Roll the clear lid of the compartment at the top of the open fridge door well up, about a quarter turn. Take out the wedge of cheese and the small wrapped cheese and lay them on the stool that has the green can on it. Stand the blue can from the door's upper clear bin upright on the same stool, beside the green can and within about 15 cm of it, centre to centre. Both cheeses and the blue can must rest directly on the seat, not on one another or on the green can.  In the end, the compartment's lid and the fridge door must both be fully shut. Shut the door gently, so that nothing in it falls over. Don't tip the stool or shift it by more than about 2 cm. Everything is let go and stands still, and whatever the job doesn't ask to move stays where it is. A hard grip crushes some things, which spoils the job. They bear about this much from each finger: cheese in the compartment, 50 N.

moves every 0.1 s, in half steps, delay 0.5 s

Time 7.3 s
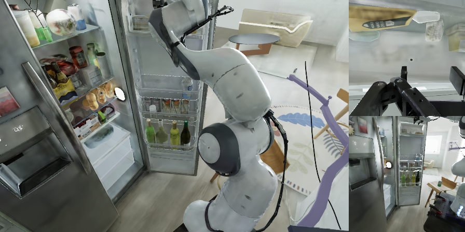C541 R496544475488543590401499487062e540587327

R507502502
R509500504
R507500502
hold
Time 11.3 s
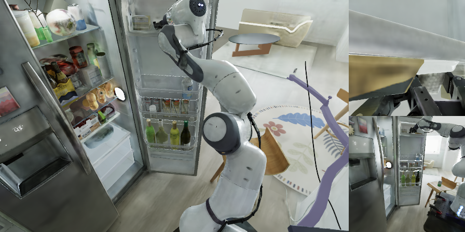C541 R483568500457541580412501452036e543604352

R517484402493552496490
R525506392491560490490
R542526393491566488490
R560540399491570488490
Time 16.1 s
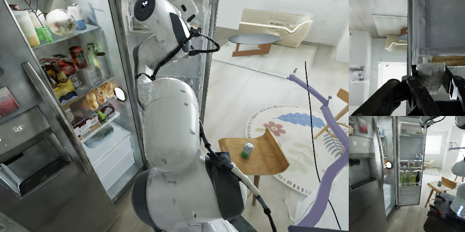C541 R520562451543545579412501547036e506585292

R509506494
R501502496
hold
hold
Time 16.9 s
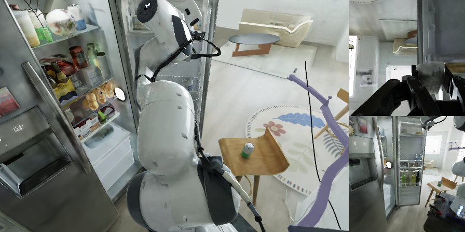C541 R524566449546547575415500553036e503586291

R499500504
R499500504
R499500504
R499498504
R504498505e507498504
R521500509501504504490e515494508
R549504514502508508490e531488514
R585512523503516512490e548482524
R619526534506524515490e570478535
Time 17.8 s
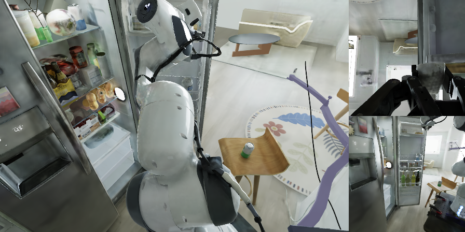C541 R525566449547547575415500553036e503586291

R647544545505528519490e589474546
R665568557506532523490e605476559
R678594568506534523490e619480571
R687624578506538523490e626488584
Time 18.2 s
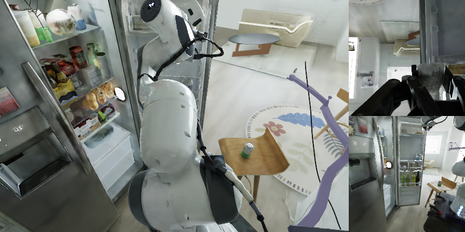C541 R529567449547548574416499554036e505585293

R689656585505540519490e632500597
R687686592505540517490e634514611
R679716594504540514490e631528622
R614658575504526507490e592528593
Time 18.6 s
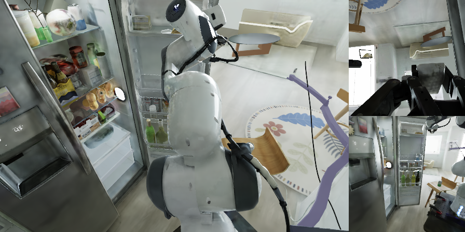C541 R553573454554551567426492566036e515583298

R603674576505524503490e587540599
R602692572506526498490e583552606
R614740569504528493490e586570620
R580688557503520495490e564560597
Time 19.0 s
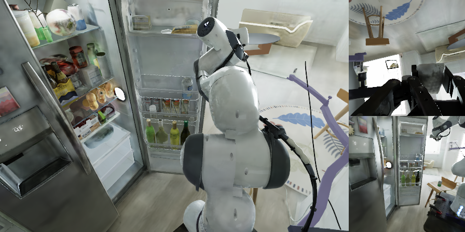C541 R585598462562557554443486581036e533582310

R569714556502516491490e561574604
R559726550503514487490e552586608
R557762543504512482490e548602615
R537698536503508487490e533582591
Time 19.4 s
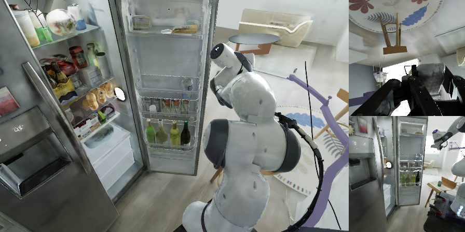C541 R604629470568559543456486589036e546587324

R525710531502502485490e528594590
R517708524504498482490e519600586
R509730512505494480490e513610588
R501748502503490481490e509620587
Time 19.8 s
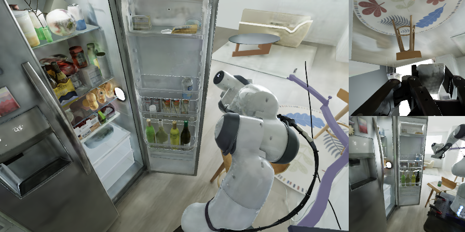C541 R616660474573559535464489593036e556596336

R491740496504488482490e503622580
R484712494504486484490e496614569
R480676495505484486490e490600556
R479636498505484488490e487582543
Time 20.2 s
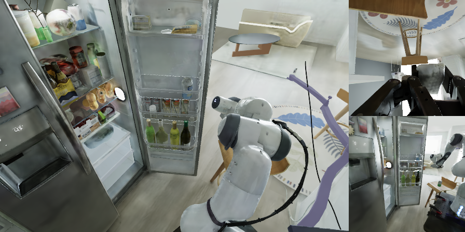C541 R623702474578555531466495594036e562611351

R480598503506486492490e486562533
R484558511509488494490e487542522
R488522518509490494490e489522513
R489500522509492495490
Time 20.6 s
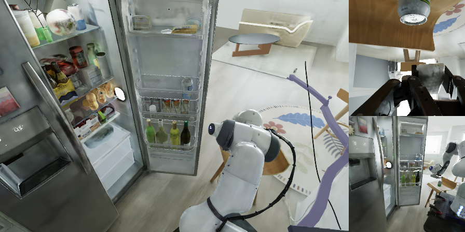C541 R623740469580551533462500593036e564627361

R489490522507494496490
R489490522508494498490
R489492520508494498490
R488494518508494498490
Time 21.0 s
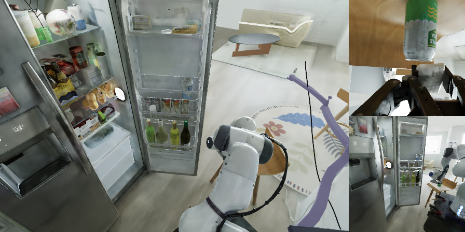C541 R622757465579549536458502591035e564636366

R489496513506496498490
R492498508
R495500505
hold
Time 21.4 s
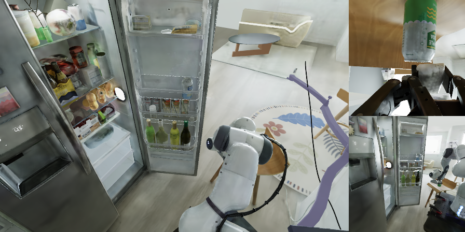C541 R622758466579548537457502590035e564637366

hold
R504502499
hold
hold
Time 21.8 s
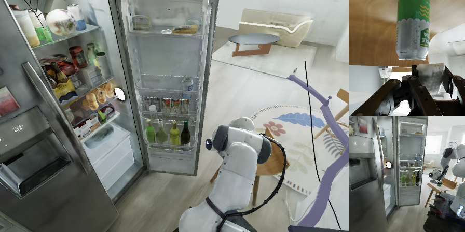C541 R620757468579547540455500589035e563637366

hold
hold
hold
hold
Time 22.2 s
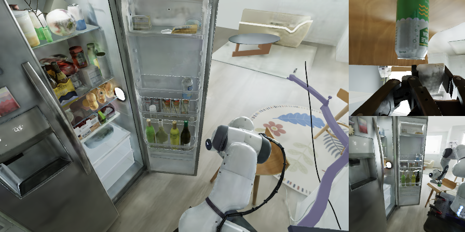C541 R620757468579546540455499589035e563637367

R498524499
R494548500
R492572500
R490588503
R489594505
R489592507
R490584509
R492576510
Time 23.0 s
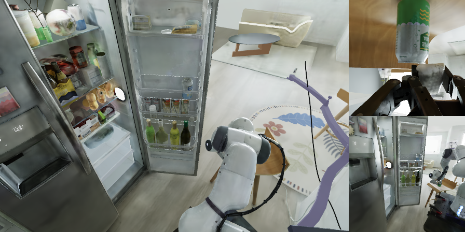C541 R620760468579547540455500589035e563640367

R497566511
R501558512
R503546512e506560498
R503540510e508552498
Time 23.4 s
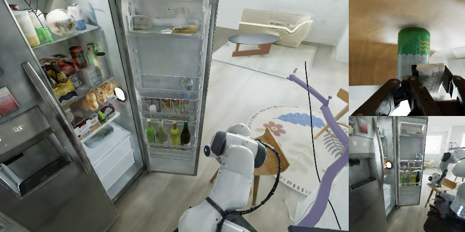C541 R618774467578548540455500589035e563649369

R502530508
R502524506
R505514503502502499526
R505506503502502499526
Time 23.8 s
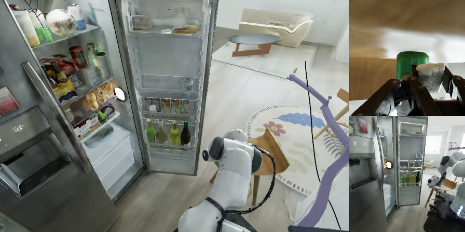C541 R617784467578548540455500589035e563659371

R504502501500504500526
R504500501501504502517
R502500499501504502508
R501502498
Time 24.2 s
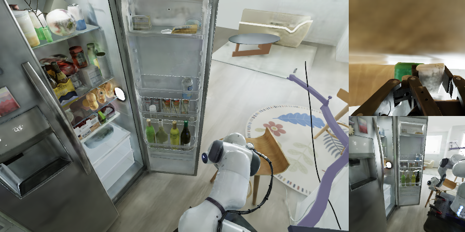C541 R617789468579547541454500589035e562665371

R503504495
R501504496
hold
hold
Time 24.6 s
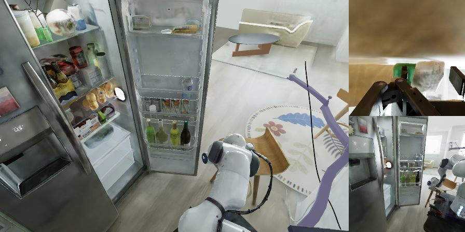C541 R617789468579546541454500589061e562666371

hold
hold
R496472499
R490448494
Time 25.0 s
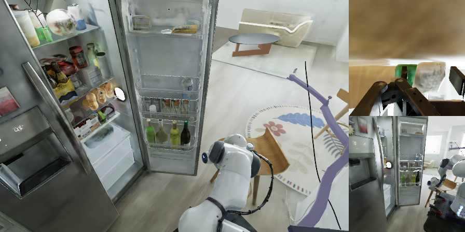C541 R617790468579546540456498590061e563666370

R481410491
R472382481
R462356469
R455342456e500324471
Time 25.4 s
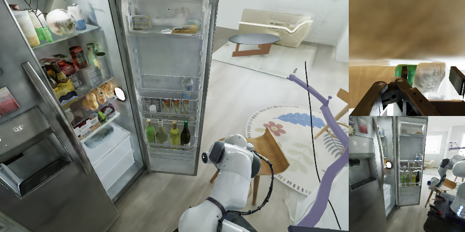C541 R617790468579546540455499590061e563666370

R451336443e495318460
R451336433495504504500
R466382435493504504500
R479426437494504502500
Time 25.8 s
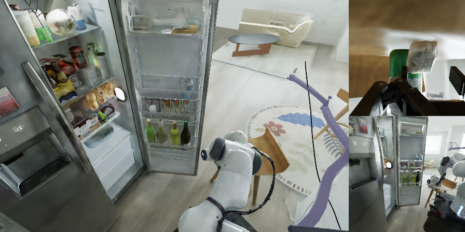C541 R616780470579545541455498589061e563658370

R491468444494504502500
R497492451494504502500
R499500459497506503500
R499496467497506503500
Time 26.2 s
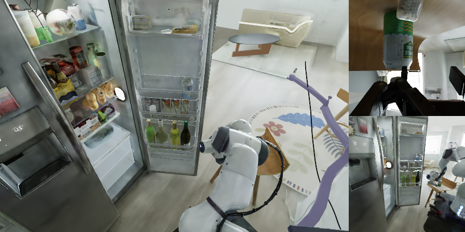C541 R609759470579545542454497589061e563640367

R500492475
R498488484
R500490492
R501496496
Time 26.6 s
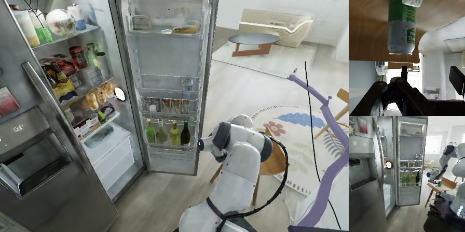C541 R608752467579545542453499588061e562632365

hold
R502504501
R503506503
R501504504
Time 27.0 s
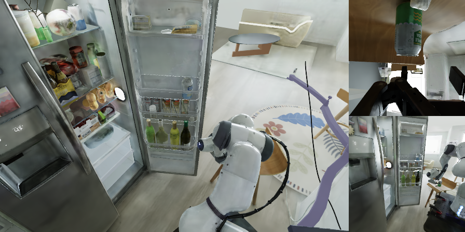C541 R607752463579547540455500589061e562630364

R499504504
R498504507
R498504507
R498504507
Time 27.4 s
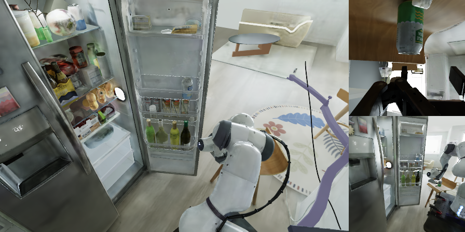C541 R607751462579547539455500589061e562628363

R498504507
R490472501
R481442497501496502500
R470396489499494502500
R459360480497492503500
R452336469495490504506
R448328460493490504506
R448330454491490505506
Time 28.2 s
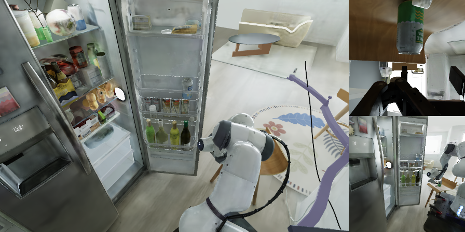C541 R607751463579547540456500590061e561627363

R449334450491488505500
R452338447490488503500
R456340446490488503500
R456342446490488503505
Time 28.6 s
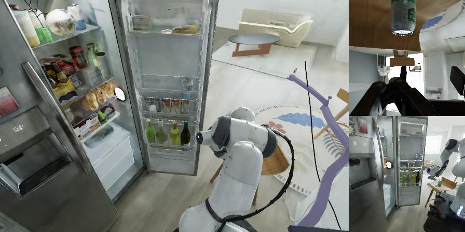C541 R603734464578547542454497589066e558616357

R457342448490488503505
R455344450492488500505
R457344449492488500500
R457348449492488500500
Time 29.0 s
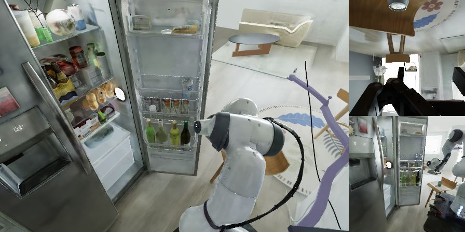C541 R595710462575549544451497587070e552600344

R458348451492488500500
R458350453491488498500
R458350453491488498500
R455354456491488498506
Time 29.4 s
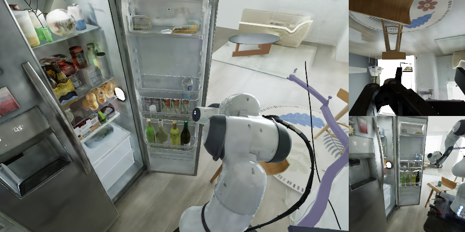C541 R589686458572552546448497585076e545589330

R452354459491488498506
R445358465493486496506
R441358473493484496500
R438360479494482493500
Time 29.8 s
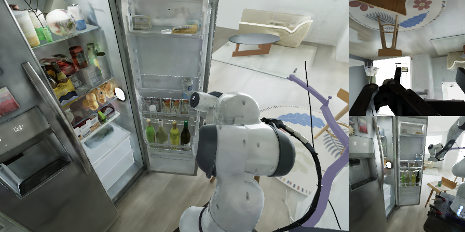C541 R582662454569554548445497583077e537583315

R438360484494482493500
R435364489494482491500
R430368494494482491500
R423372500495480491500
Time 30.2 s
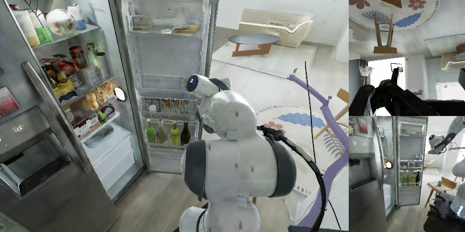C541 R574640451565556551441496580084e530581302

R419376506495480491500
R414380511495478491500
R411384516497476490500
R406388521497474490500
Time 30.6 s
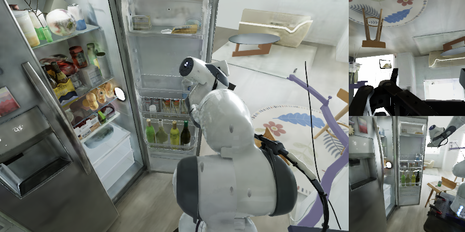C541 R563618449561554558433495574084e527581293

R403390524499474488500
R400392529499474488500
R397394534499474488500
R393398541496476486500
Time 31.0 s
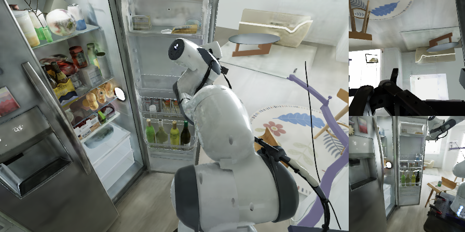C541 R550598450555552566425495566084e526581290

R389402551496478486500
R397420555496484485500
R409436560498490484500
R426448562499494482500
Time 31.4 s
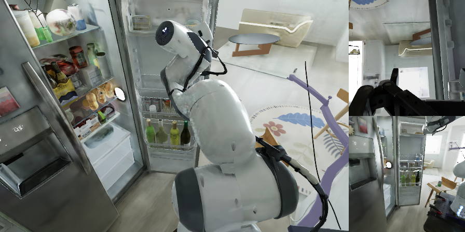C541 R534580452547547575417496555084e526581291

R448462553498496484500
R458466551498500486500
R465470545499500488500
R467470540501502487500
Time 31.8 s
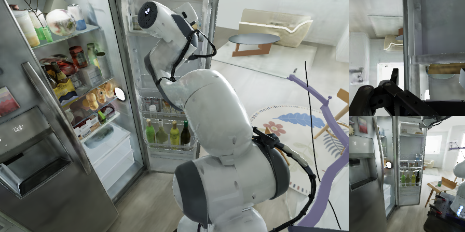C541 R518566456541544580411498546084e527581298

R472474535499502490500
R477478529499502490500
R482480526500502492500
R487482522500502492500
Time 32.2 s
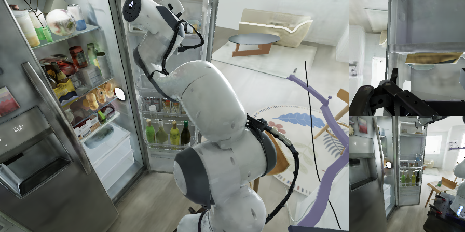C541 R508561462541542581410503544084e527582308

R491482519500502492500
R491484519500502492500
R490484517500502492500
R494486516500502492500
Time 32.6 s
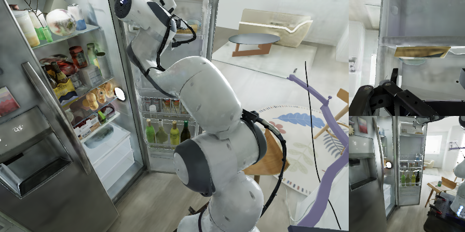C541 R503559465542540582410506543084e526583315

R499488513500502492500
R505490509500504492500
R506490507498504492500
R505492505498504494500
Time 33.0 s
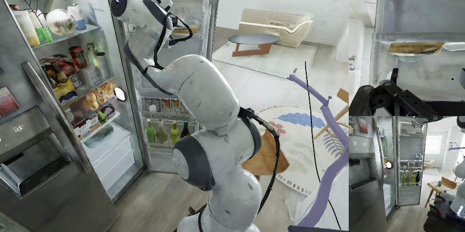C541 R500557467542539582410507543084e526584319

R505492505498502494500
R505494505
R505496505
R505498503
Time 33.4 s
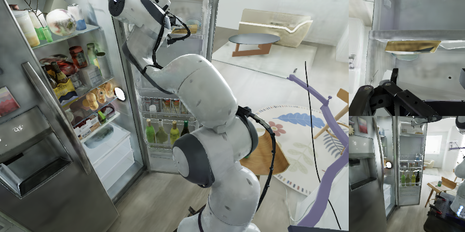C541 R499557468542538582410507543084e525585321

hold
hold
hold
hold
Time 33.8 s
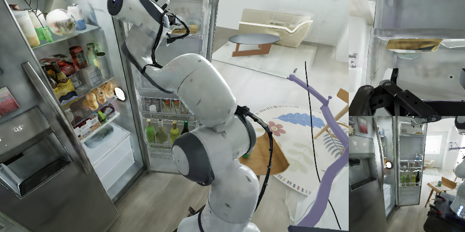C541 R499556469544538581411509544084e525586322

R506514521501500487500
R510528545501498473500
R514544569501496465500
R514554583500494463500
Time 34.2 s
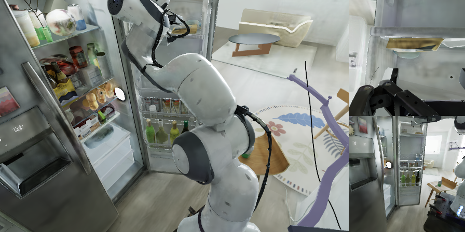C541 R499556469544538581411510544084e525586323

R516546581502494470500
R522534573503494481500
R527520561503494489500
R529508554503494495500
R529500540503494497500
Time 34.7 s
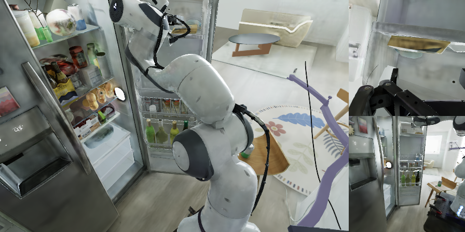C541 R502559474549532581413521544084e525587326

R529496530503494497500
R524496512504496499500
R520496497502498499500
R514496482502502499500
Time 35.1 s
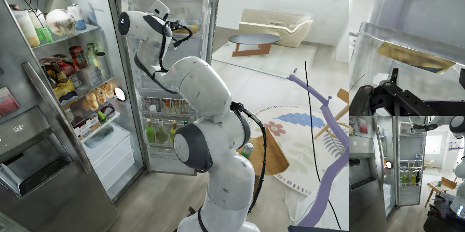C541 R506565485552528581415530544084e526590333

R512496470502506499500
R514498459502508499500
R518504454502510499500
R518506458502510499500
